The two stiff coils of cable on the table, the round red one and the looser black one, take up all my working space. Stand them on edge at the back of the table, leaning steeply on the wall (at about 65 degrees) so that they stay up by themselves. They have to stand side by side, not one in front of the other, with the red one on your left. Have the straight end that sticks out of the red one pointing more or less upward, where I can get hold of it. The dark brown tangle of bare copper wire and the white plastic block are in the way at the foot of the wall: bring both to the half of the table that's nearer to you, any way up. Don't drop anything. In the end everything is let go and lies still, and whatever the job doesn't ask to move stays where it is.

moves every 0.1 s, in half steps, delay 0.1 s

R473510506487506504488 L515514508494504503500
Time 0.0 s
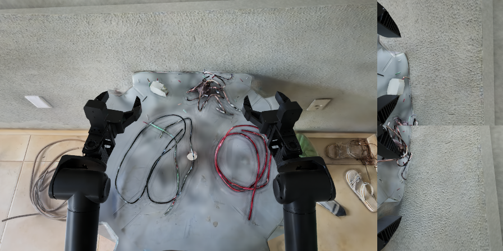C566 R559677359484523596599501516094e571678218 L452681360517525595598499482095e434679219

R444520512474510507488 L527530516487508504500
R450500513485504508490e488496540 L522520513491508502500e467490527
R455500513487506506484e492492542 L520518514493508504500e459488529
R450518513474512504488 L526530517487510506500
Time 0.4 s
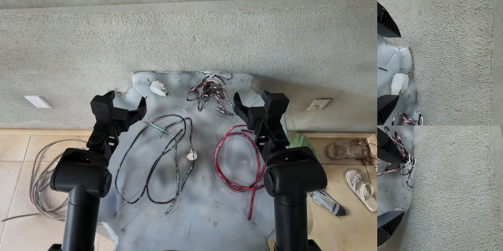C566 R552682361490537592599507508080e566677225 L456686362522532592597500477095e432677223

R448504511484504506491 L522520513490506504500
R453502513485504508485 L520518514493506504500
R447522513474512507488e506478567 L529530517488510505500e479484540
R458508513484506503491 L522520513490506504500e476486533
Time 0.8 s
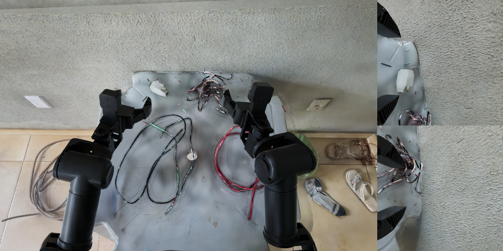C566 R541685362492549587599513501066e562675234 L461691364525539588596500472095e429676229

R462510515483504502485 L518518514491506505500
R447522513474510507487 L530530516488510505500
R455508513484506506491 L519520512491506502500
R465510512484506503485 L516516512491506502500
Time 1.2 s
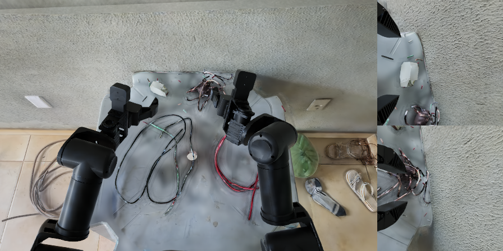C566 R532687364495561579598517493051e561670245 L465696367528546584595501467095e427673236

R458514510480508505487e504470550 L522522513490508504500
R455510513483506505491 L525520513491508502500e492484534
R480508507490504501500 L515512508496504501500e489488521
R480506505491502502487 L505510509496502504500
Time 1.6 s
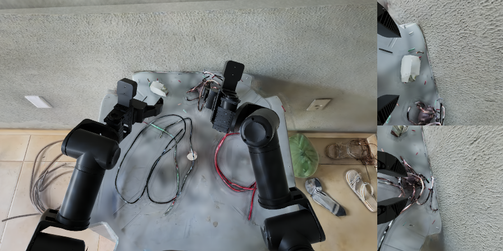C566 R525690366497570571597519486038e561665254 L470700369532552579593500463095e427671242

R478508506491504502488e504480526 L511510506494504503500
R477506507491504502491e504480526 L511508506
R486506505493502501500 L512508505496502501500
R488504505493502501500 L511508503
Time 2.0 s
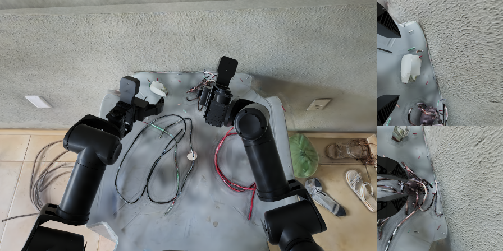C566 R520692367497575566596520482026e561662258 L471702371532555577592501461095e426669245

R484504503493502501500 L510504505499504501500e494490514
R483502505494502503500e509484519 L510508505497504500500e489488515
R484502503496502501500e512482519 L504506507497502503500
R497502503 L503504503
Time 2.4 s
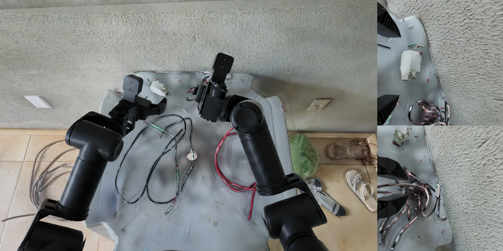C566 R517692368496578563596521480026e560659261 L473703371533557575591500459095e426668247

hold
hold
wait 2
R499522517 L510518523
R497542535 L520534546
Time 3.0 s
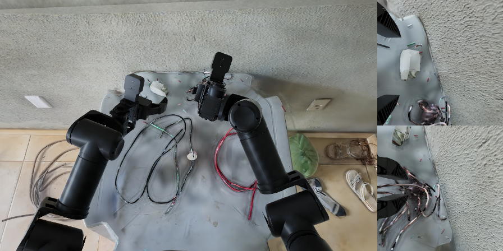C566 R517693369497578563596520480026e561658263 L473704372533557575591501459095e427667249

R498546534 L526532547
R496536528e507472526 L519526539
R496522517497500500473e516476524 L511514525500500500460
R505512509500500497473 L511506512499500499460
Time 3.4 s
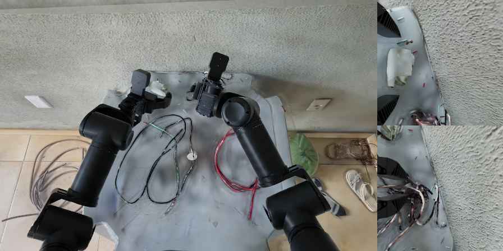C566 R516702375497578562596520479017e561654267 L477711381533558575591501460090e432664255

R500504503500500500483 L507502505500500497460e492490509
R500504500499500499494 L505498503501502499460e488492505
R500504500500500500494 L497500503501502501460
R499504499500500500494 L500498500500500500460
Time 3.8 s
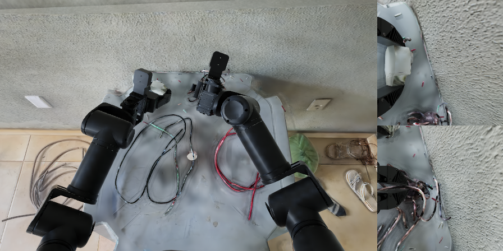C566 R516702376497578562596520479007e562652268 L478711382533557575591500459066e432663257

R499460493 L502456496500500500460
R498418489 L502414493
R496386498e524474521 L499382499
R497380500e527464527 L497378497
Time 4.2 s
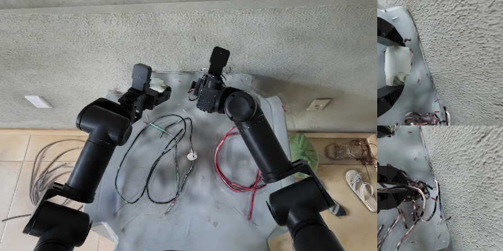C566 R516693374497579561596520478007e563652269 L478701380533559574591500459066e430662257

R503426503 L499424501
R496472504 L498470504
hold
hold
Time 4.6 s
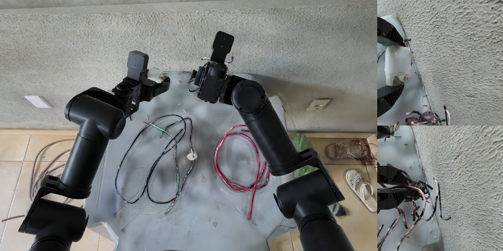C566 R516680374497578562596520479007e566648271 L478689380533557575591500459066e429660259

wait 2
R502498472500488500494 L498480477492494500490
R503496444500476500494 L497462455482488498490
R509498444501476499494 L504446456486490494490
R504496445501476499494e563504481 L500450455486490494490
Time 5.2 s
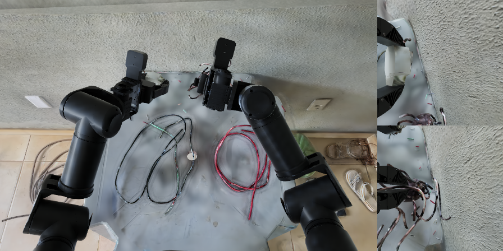C566 R516680366491579561598520489007e572650268 L477685373530564571593497464066e431661259

R503494438500472500494e569498481 L499456448483488496490e540498512
R507496445501474499494 L504458451485490495490e508486517
R503496444501476499494 L497462452485490495490
R503496438501474499494 L486474440479486497490
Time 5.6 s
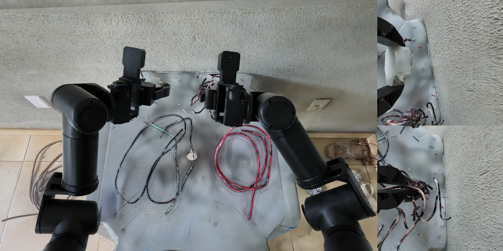C566 R517680352479579558598519510007e585651264 L477677361526572565596490473066e436660261

R503496444501476499494 L488478436479486497490
R506496444500476500494 L490484426478486496490
R503494438500472500494 L493490417476486494490
R507494445501476499494 L492502422476488497490e372470477
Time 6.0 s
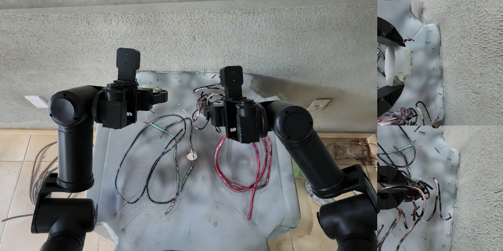C566 R518680339468579552594518529007e593651259 L477672348524579557597482484066e429657261

R504496445500476500494 L487514428479490503490e378456480
R503496438500474500494 L498512429480490502490
R506496444501476499494 L498512435483492502490
R505496442501474499494 L498510435483492499490
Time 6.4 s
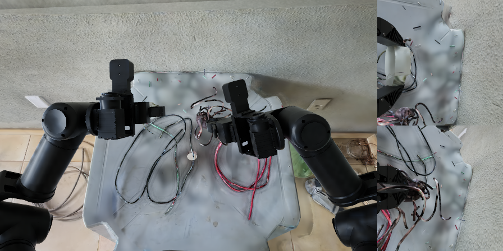C566 R519679327460579546587518546007e600650255 L475674334520587546598480495066e408650257

R506496438500474500494 L497510430482488498490
R506494444500476500494e543476483 L496510436484490501490e447456486
R506496444500476500494e545470484 L498508435484492501490e454456488
R506496441501474499494 L498508432482490498490
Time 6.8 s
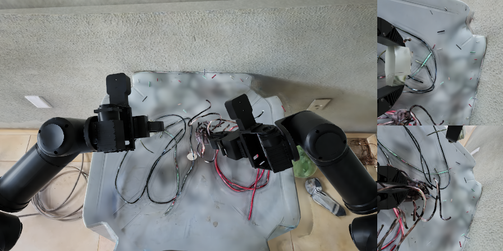C566 R520679316452580538578518560007e606647252 L474676321518591536598479505066e398643253

R505496442501476499494 L499508436483490496490
R505496442501476499494 L498510435482490498490e468468485
R505496439501474499494e539466481 L497510430480490499490e468464485
R503496444500476500494e542458484 L496506439485490498490
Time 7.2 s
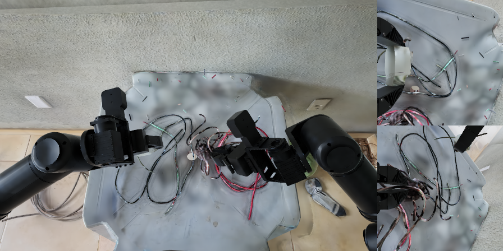C566 R521679301446580526563518575007e613644248 L473678306517596523596479517066e391637250

R507496445501474499494 L498508435485490498490
R503496438501472499494 L497510428480488499490
R505496442501476499494e531468480 L498510435482490498490e478474485
R505496442501476499494e535458479 L496508436483490496490
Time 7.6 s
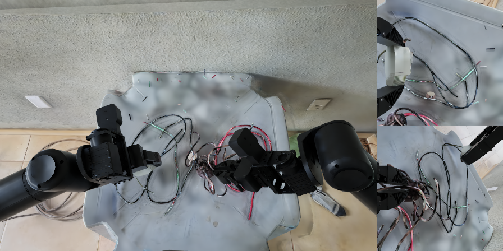C566 R522678290443580517550517585007e618639244 L472679294517598513594480527066e387634246

R508496437501474499494 L495508432482490498490
R502496439500474500494 L498508435482490498490
R502496442500474500494 L498508435482490498490e483474483
R503496438501474499494e528456477 L498510432482488498490e481470482
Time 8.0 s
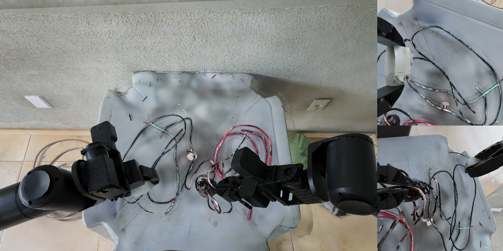C566 R523678276441581504530517594007e625631240 L472681278519598500591482538066e383630241

R503496441501476499494e529452479 L496510439485490498490
R508500440501474499494 L498516438482490498490
R504502435500472500494 L497524433479488497490
R503504438499474499494 L498524438482490498490
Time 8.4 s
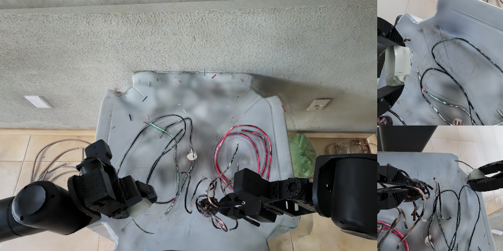C566 R524678266442581495515516598007e629625236 L471683267521597490587486547066e380627238

R503512441500474500494 L496536445482490498490
R503520438500474500494 L499546448480488496490
R503524438497476500494 L497546452482488498490
R501538459497474500494 L498554462480488499490
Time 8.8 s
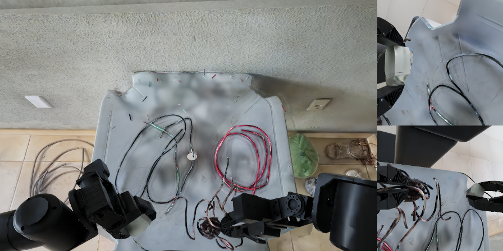C566 R525681253444581484494516599007e631623232 L471692254525594478583491556066e378627233

R501554475499474499494 L497562470479488497490
R497554479497476500494 L499558474482488498490
R497532484496486501494 L499534484489494499490
R498528491496492501494 L502528490493496498490
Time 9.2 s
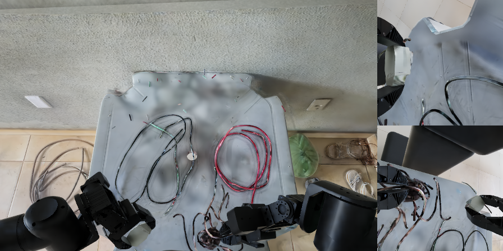C566 R526690249448582475479516596007e630625231 L470702250527591469578498562066e378629230

R499530499500492500494 L503532495
R499530496497494500494 L502532493496498498490
R497524494 L503524495
R497520497500496500494 L502520496497498500490
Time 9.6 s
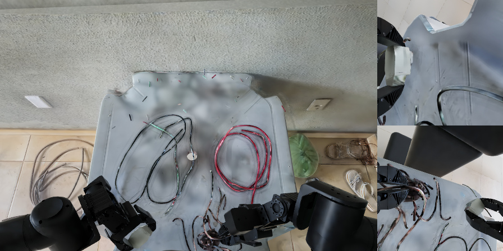C566 R526696249449582473475516595007e630627231 L470707249529590468577498563066e379630230

R497516497 L503516495
R496514496499496501494 L503516497
R497514497 L503516497497498500490
R497514497499496501494 L503516497
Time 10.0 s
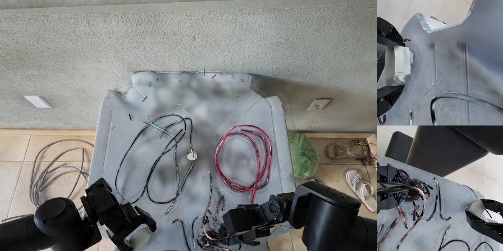C566 R526699249450582472473516595007e629629231 L470710248529590467577499564066e379632230

R499512499 L503512497
R499506499 L501510499
L501510499
R497500497 L500510500
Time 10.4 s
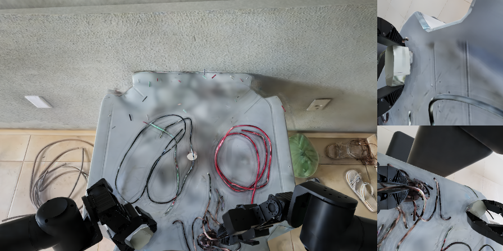C566 R526701249450582471472517594007e629630231 L470711248529589466577499564067e379632230

R497500497 L500508500
L500508500
L500508500
L500508500
L500508500
L500508500
L500508500
L500508500
L500508500
L500508500
R500500500500500500516 L500506500499498499526
R500500500500500500516 L500502500499498499526
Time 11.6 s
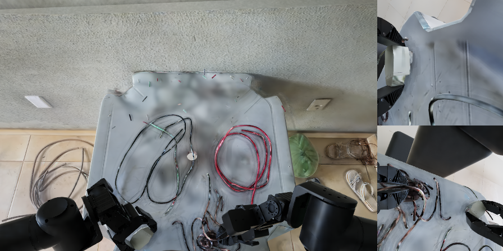C566 R526701249450582471471517594007e629630231 L470711248529589466577499564067e379632230

R500500500500500500513 L499500499499498501522
R500500500500500500505 L500500500500500500510
R507476510501498499500 L490472509
R516454521503496497500 L479442521503500500500
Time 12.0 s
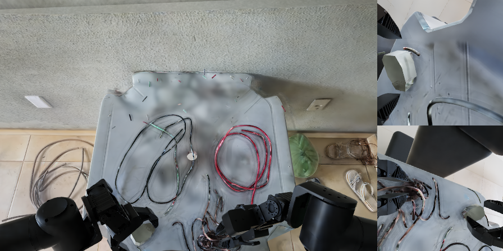C566 R526700249450581470471517594020e628630232 L470710247530589465576500564092e379631230

R497438545512486495500 L462430529517510507500
R476434557515478492500 L452428524526520509500
R454452560514476495500 L455436519526520509500
R453478558514480495500 L458444516524516508500
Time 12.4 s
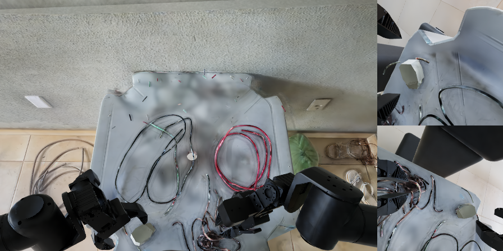C566 R522688258458586469458512590020e623630243 L460695252522594475583496556092e374619226

R460492549510484493500 L467454511519514507500
R460498549510484493505 L464458519519514507500
R455502554510482493505 L457458527519516507500
R459504547509484495500 L459462526519514507500
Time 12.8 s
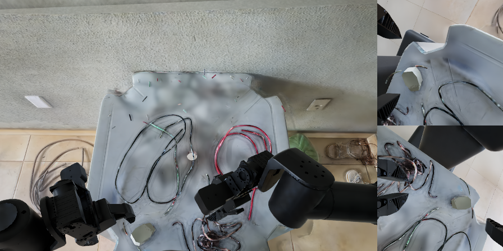C566 R515687267465589471448508585023e613633256 L453687254516597484588494547092e372609220

R459506550509484495500 L459470532519514507489
R456506553510482493500 L455472537521516508489
R458504549510484493500 L457476539519512507491
R460506549510484493506 L457480542519512507485
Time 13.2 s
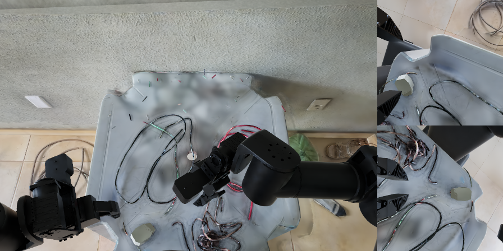C566 R505688277472592473438504578025e601631268 L444681260509599496593493535083e372600214

R456506553510482493506 L451484547519514507488
R459506550509484495500 L456486544518512505491e505464482
R459506550510484493500 L456488544519512507485e505466485
R457506554510484493500 L454490544519516510488
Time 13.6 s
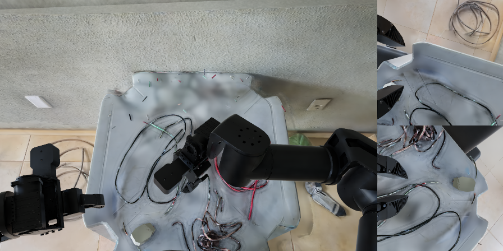C566 R496689286479595476428502569030e590629275 L435678269505599509597493524069e372593209

R459504550509484495500 L457490542517514507491
R463508552510486493505 L456488544518512505485
R460510552510484493505 L454488544519512507488
R463510546509486495500 L458488537517512507491
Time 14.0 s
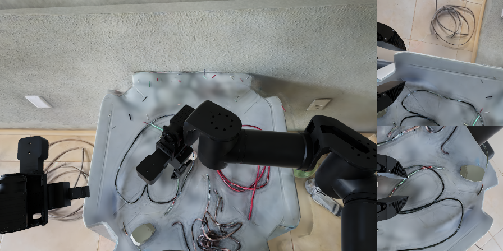C566 R487691296486597480420500559032e578626280 L426676278502597522599495513053e373589206

R480506531506494497500 L476494521508506503500
R484510525504494496500 L482496519508504503488
R483514526504492496500 L480496520508508503488
R485512522506492497500 L479494519508506503492
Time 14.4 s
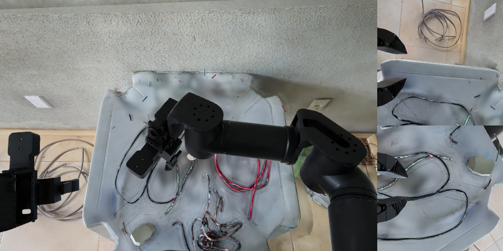C566 R481693302491598484415500552035e569624283 L420675283500595531600498505039e374588204

R489510521506494497500 L482494519507504502500
R491508516 L487496512504504502500
R492506515501498499500 L488498511504504502500
R492506515501496499500 L491498511506504500500
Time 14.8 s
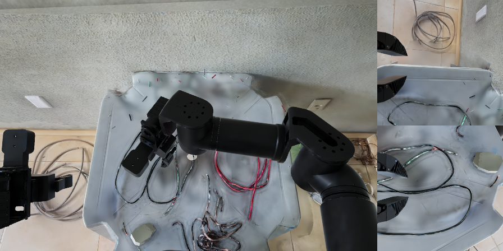C566 R479695305492599486413500549035e565624283 L417674286500594534600500502037e374587203

R491506514504496499500 L490498509
R494506514 L490498509504502502500
R495504510501498499500 L491498508
R498500507 L497500503
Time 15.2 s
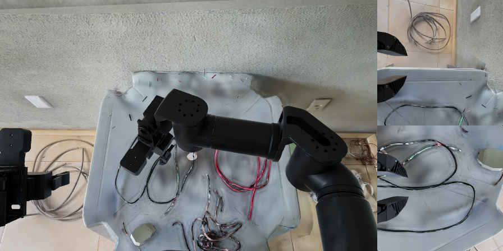C566 R478696307493599487412500547035e562624283 L415673288499593537600501500037e374587202

R500498506
R501500504
hold
hold
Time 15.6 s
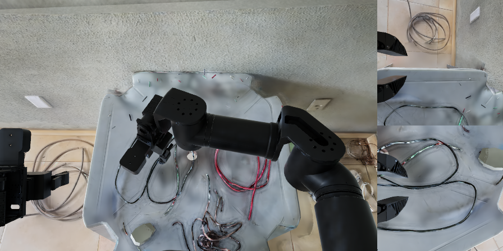C566 R477696308494599487412501547035e561624283 L415673288499593537600501500037e374587202

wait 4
R496526496
R493554493
R495560488
R498552491
R499532496500500500465
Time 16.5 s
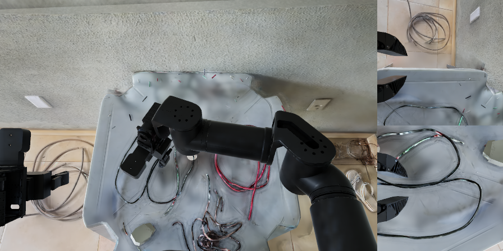C566 R476706307493599488412500547035e559627282 L415673288499593537600501500037e374587202

R500518494500500500465
R499506499500500500475
R499504499500500500493
R500504497500500500493
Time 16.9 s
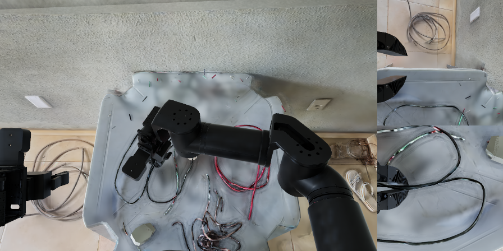C566 R476708307494599488412500547007e559628282 L415673288499593537600501500037e374587202

R500504497500500500493
R500472497
R501440499
R521418527513512502493e542476508
R543418551525522504493e563474505
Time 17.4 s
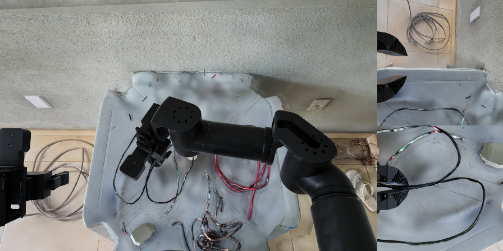C566 R478699309494599492413499550007e563625282 L415673288499593537600501500037e374587202

R549422555524528508493
R546420558521530511493
R526450535511518506493
R505482509
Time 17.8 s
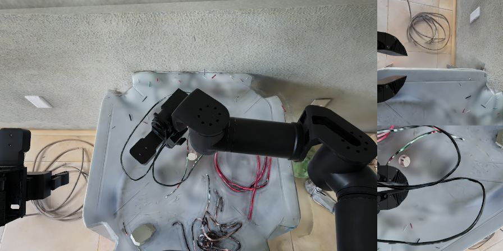C566 R487687318489599506424488564007e573621283 L415673288499593537600501500037e374587202

R497496497
hold
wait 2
R510478520505510506493
R523460541511522509493
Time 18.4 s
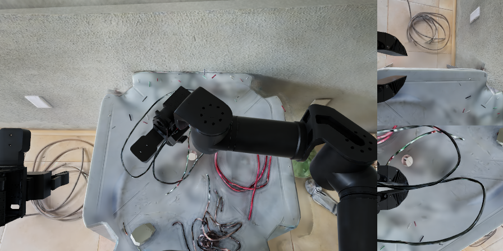C566 R487684320488599508426485566007e575620283 L415673288499593537600501500037e374587202

R526460544511522509493
R520464544509522513493
R521462554512528516493
R516476536507520510493
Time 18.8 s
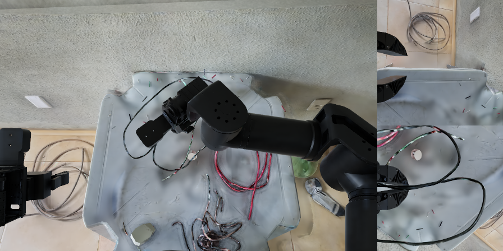C566 R493676331481596520442473577007e579619282 L415673288499593537600501500037e374587202

R510480532505520512493
R513476547508530517493
R512476556507532523493
R508482551506532524493
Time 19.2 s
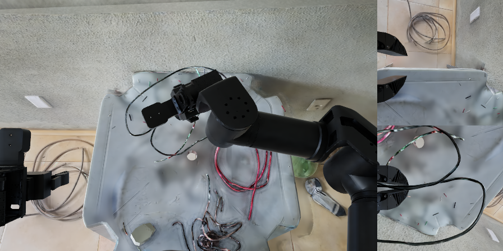C566 R494671339474592528461463584007e581622281 L415673288499593537600501500037e374587202

R506490548504532523493
R502492547503532524493
R498494542501532526493
R498496542500530524493
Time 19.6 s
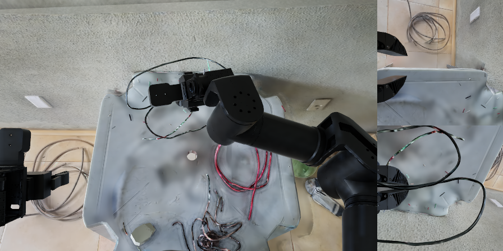C566 R495669348467587537485456589007e580627279 L415673288499593537600501500037e374587202

R496500538499530525493
R496502538499530525493
R495504534497530527493
R495502531497530527493
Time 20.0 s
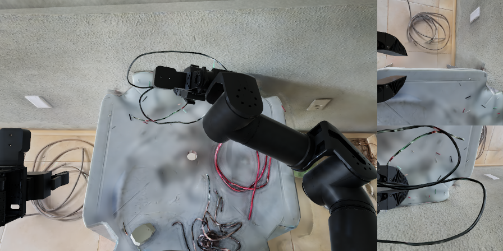C566 R494668358460579547517456588007e575636277 L415673288499593537600501500037e374587202

R498502528496530528493
R498504528496530528493
R501504526496530528493
R502502523496528528493
